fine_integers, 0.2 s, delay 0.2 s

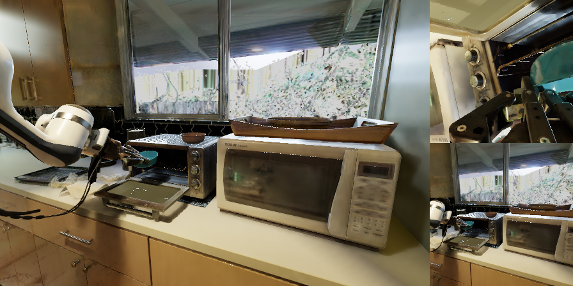R 637 59 201, 78 -40 -48, 56 78 26, 6. Camera 128 -546 411, 86 48 -18, 49 -87 0
63741,5898,20123,7842,19189,-1075,572

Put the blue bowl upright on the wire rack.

71592,7308,20450,7781,19143,-1291,22
